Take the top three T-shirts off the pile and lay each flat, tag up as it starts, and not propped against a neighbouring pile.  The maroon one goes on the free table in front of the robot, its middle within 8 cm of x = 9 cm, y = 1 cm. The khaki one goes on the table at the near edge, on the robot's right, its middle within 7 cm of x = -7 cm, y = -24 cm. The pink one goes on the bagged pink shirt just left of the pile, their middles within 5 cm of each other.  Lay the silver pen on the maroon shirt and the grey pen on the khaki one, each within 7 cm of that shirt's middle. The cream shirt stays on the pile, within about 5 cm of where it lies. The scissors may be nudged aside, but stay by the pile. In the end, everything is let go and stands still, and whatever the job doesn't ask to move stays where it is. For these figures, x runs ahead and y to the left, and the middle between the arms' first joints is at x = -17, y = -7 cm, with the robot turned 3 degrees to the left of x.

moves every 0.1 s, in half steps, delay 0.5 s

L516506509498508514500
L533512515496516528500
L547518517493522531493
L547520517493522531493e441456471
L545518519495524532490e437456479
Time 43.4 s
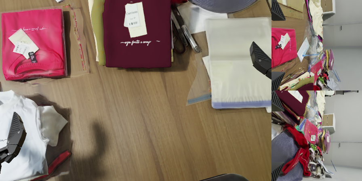C578 R577659322449527582585500553108e609678194 L419663277504527596600501496108e452679148

L543524516493522531493
L543522516496522530492
L545516517498524531495
L541520516498524531494
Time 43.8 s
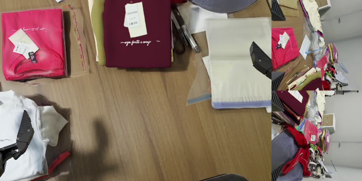C578 R577659322449527582585500553108e609678194 L424665280508530595597520486106e446675145

L541520516498524531495
L541522516498522531493
L543520518498522531495
L547520517498524531492
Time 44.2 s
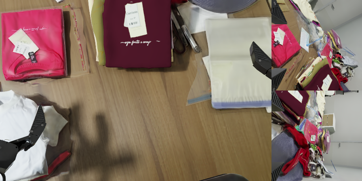C578 R577659322449527582585500553108e609678194 L433668284515535592586542471097e434667143

L549518520500524531494
L550518520502522532491
L555520519502522532493
L565522520500522531490
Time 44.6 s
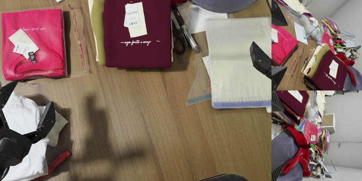C578 R577659322449527582585500553108e609678194 L441671287521540589568560458090e423661147

L569522521499520533492
L547514511500512521495
L547514509502508517490
L556520513500508521491
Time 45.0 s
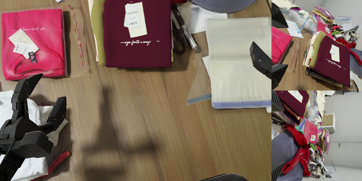C578 R577659322449527582585500553108e609678194 L450675291524545586545573449082e410654155

L565520512499510527493e506558593
L577522515498506522489e540616596
L593524515497502518491e562630614
L602526514495502517493e574618624
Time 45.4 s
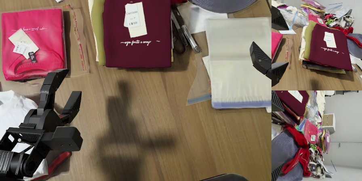C578 R577659322449527582585500553108e609678194 L461679295524549583525580445073e399645170

L575520506497502510500e553570587
L571524505496500507490e559558580
L566526510495494511491
L572528509495494511493
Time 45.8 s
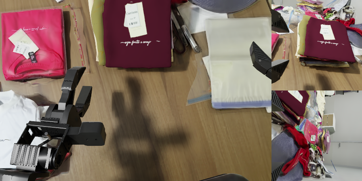C578 R577659322449527582585500553108e609678194 L469682298518553583512583445062e400653185

L548522507496498507500
L536518506496498507491
L531512508498496508491
L535514508498496506493e552528514
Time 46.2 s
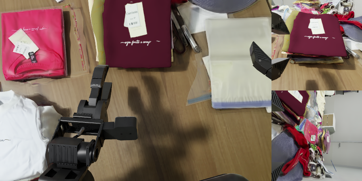C578 R577659322449527582585500553108e609678194 L483686300511556582506582444054e412669203

L525510507e543524503
L520512501497498503500
L514508502
L514508502498498501500
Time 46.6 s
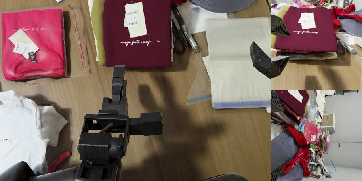C578 R577659322449527582585500553108e609678194 L492690301505558581503581442046e425677214

L512508501
L514508502498498501500
L512508501e527516493
L512506501499500502500e524516488
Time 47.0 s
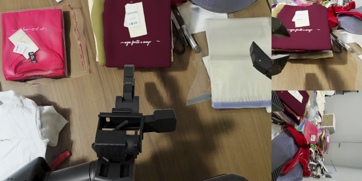C578 R577659322449527582585500553108e609678194 L497691303502559581501581441042e433681216

L504504499
hold
hold
hold
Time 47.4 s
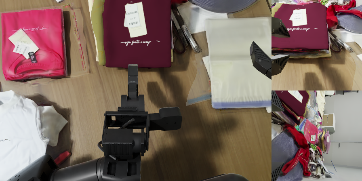C578 R577659322449527582585500553108e609678194 L500692303500560580501580440042e436682217

L500508515
L501516527
L501518535499500502500
L501518535
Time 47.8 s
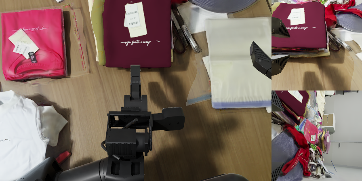C578 R577659322449527582585500553108e609678194 L501693303500560580500580440042e439684216

L499516525
L498518514
L500512500500502500495
L499508489500502500495
L500504484498500499491
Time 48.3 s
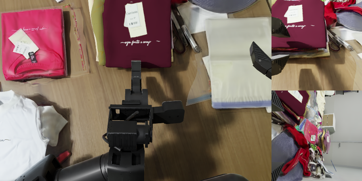C578 R577659322449527582585500553108e609678194 L501696308500560580500580440042e439684217

L501504482498500499493e503508482
L503498490498500499485e503506488
L500494500498500499488
L501494502501500498469
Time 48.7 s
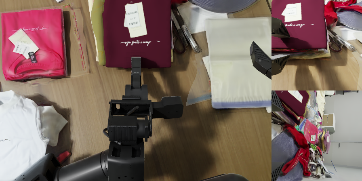C578 R577659322449527582585500553108e609678194 L501699310500560580500580440040e439684217

L499498502500500500474
L500500500500500500483
L500500500500500500485
L500500500500500500485
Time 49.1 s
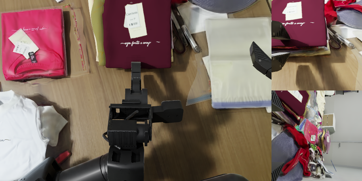C578 R577659322449527582585500553108e609678194 L501699308500560580500580440028e439684215

L500500500500500500485
L499476496508500500490
L500454492516500500490
L502444486519502499490
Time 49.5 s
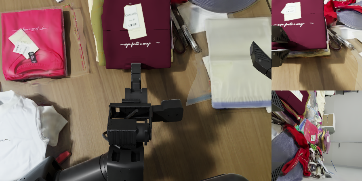C578 R577659322449527582585500553108e609678194 L501698308500560580500580440016e439684215

L502446486519502499490
L499442487519500499490
L502444486519500499490
L503468490511500499490e504506485
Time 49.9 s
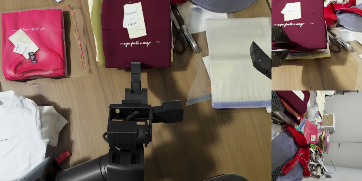C578 R577659322449527582585500553108e609678194 L501695308500557582500582443016e439684215

L501492496e503506488
hold
L500496500
hold
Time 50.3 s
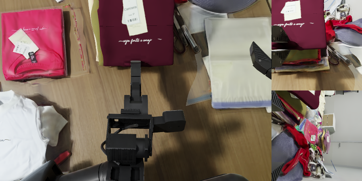C578 R577659322449527582585500553108e609678194 L501683306500545589500589455016e438685213

hold
hold
hold
hold
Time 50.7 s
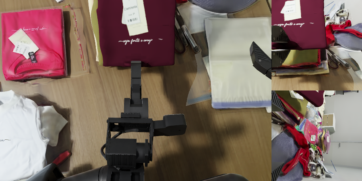C578 R577659322449527582585500553108e609678194 L501681305500542591500591458016e438685212

hold
hold
L491498489496516501490
L484496477494532500490
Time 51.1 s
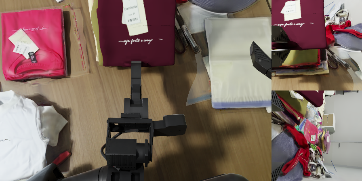C578 R577659322449527582585500553108e609678194 L501681305500542591500591458016e437685211

L472486474495534503490
L474486472495536503490
L470486473495536503490
L466484472496534505490
L465486470496532505490e418392436
L460492466494532507490
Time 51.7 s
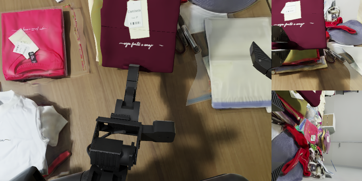C578 R577659322449527582585500553108e609678194 L500682302514546588494589454016e425678209

L455502459489532509490
L451506460491530512490
L449508459490528514490
L449514453488528513490
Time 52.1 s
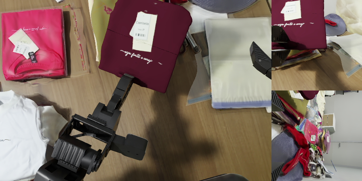C578 R577659322449527582585500553108e609678194 L496681294536551578480586453016e403658200

L464508473493516509490
L464510473493514511490
L463516453491522512490
L461514467492516512490
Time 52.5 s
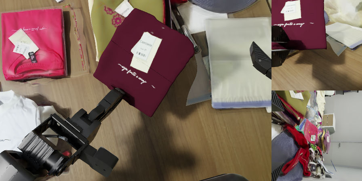C578 R577659322449527582585500553108e609678194 L490682284551559562464581453016e393636188

L461518467492516512490
L461524452490522514490
L464520465491514512490
L467526470492514514490
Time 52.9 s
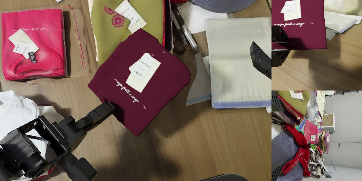C578 R577659322449527582585500553108e609678194 L483685275556567549450574455016e392626184

L466536459491518518490
L472530467492514514490
L482540476492510512490
L486550482492508514490
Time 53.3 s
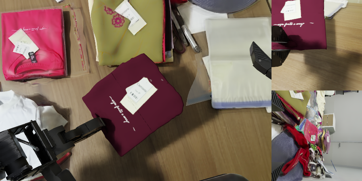C578 R577659322449527582585500553108e609678194 L477689265556575536438567459016e392622181

L490550483491506512490
L494532490493504509490
L495526495496502507490
L497526497496500505490
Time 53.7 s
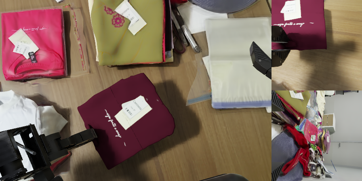C578 R577659322449527582585500553108e609678194 L471696259550582526426557463015e392623182

L497526495495500505490
L497522497496500505490
L499518498
L499516498497500503490
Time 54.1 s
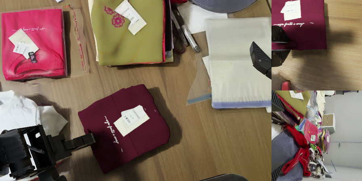C578 R577659322449527582585500553108e609678194 L469704256544587521420549465015e392629185

L499514498e505522504
L499514498497500503490
L497514497
L498508499
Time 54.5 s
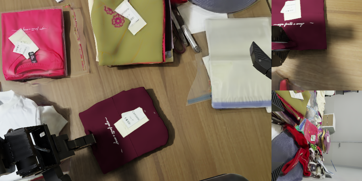C578 R577659322449527582585500553108e609678194 L469708256541589519418546465015e392632186

L498504499498498501515
L500502500498498501515
L500502500498500499513
L499502498500500500506
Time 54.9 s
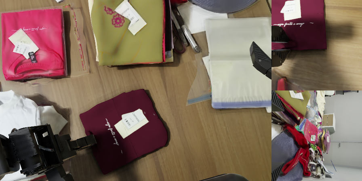C578 R577659322449527582585500553108e609678194 L469711255540590518417543465015e393635187

hold
hold
hold
hold
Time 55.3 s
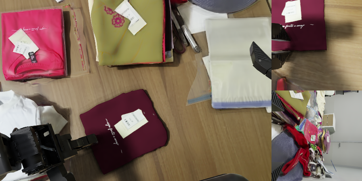C578 R577659322449527582585500553108e609678194 L469712255539590517417543464026e393636187

hold
hold
hold
hold
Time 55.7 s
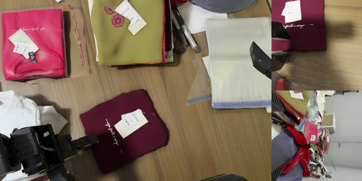C578 R577659322449527582585500553108e609678194 L469712255539590517417543464029e393636187

hold
L499462502501498498500
L501424502501494496500
L508416525508484492500
L519430538511474489500
L526450542509470488505
L530462543510470486505
L531470544512468487506
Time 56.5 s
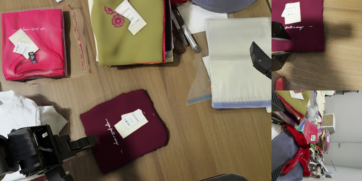C578 R577659322449527582585500553108e609678194 L469707255540590517418543462029e393633186

L530476541511468489500
L535480539511468489500
L536482541512468487500
L541484540512470487500
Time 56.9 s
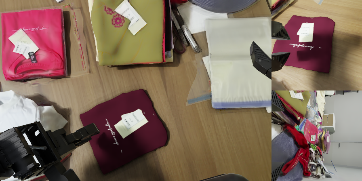C578 R577659322449527582585500553108e609678194 L472695262543585530431552450031e392626183

L541486540513470489500
L543488539513468489506
L545492539511468489506e560644546
L549498542509470490506e583648554
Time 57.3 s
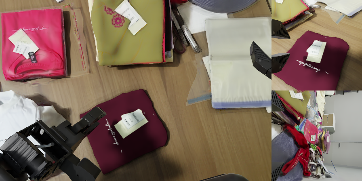C578 R577659322449527582585500553108e609678194 L477690273539578548450562440035e392629184

L547504546509468490500
L548514551508470492500
L545520548505474495500
L535520539503480497500
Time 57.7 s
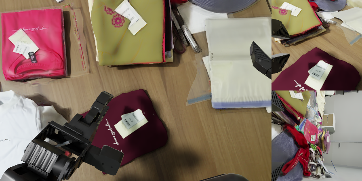C578 R577659322449527582585500553108e609678194 L483687283529570566468572438038e398648191

L528516533502484499500
L519514530502486501500
L518512526502490499500
L515508523502492499500
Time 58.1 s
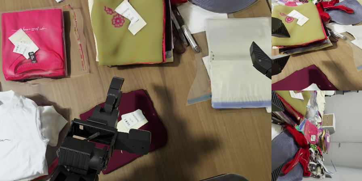C578 R577659322449527582585500553108e609678194 L490687294515563576487578439041e416673202

L512506518502492501500
L509506513500494500500
L509506511501496498500
L508504510501496498500
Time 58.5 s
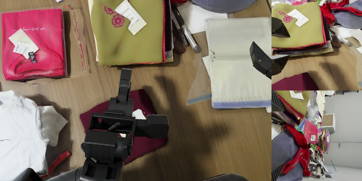C578 R577659322449527582585500553108e609678194 L495691300507561579494579439041e429682209

L508504508500496500500
L508504510500494500500e527512499
L506502508e522510496
L503502503
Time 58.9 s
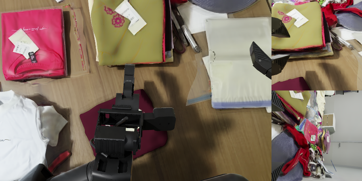C578 R577659322449527582585500553108e609678194 L497692304503560580497580440041e435684211

hold
hold
hold
hold
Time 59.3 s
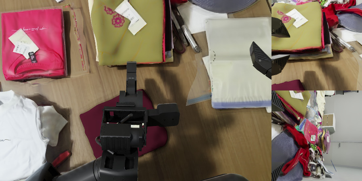C578 R577659322449527582585500553108e609678194 L498693306500560580499580440041e439685211

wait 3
L500508515
L500518529
L498520537
L498518539
L498518529
L498516516
L500510500500498500495
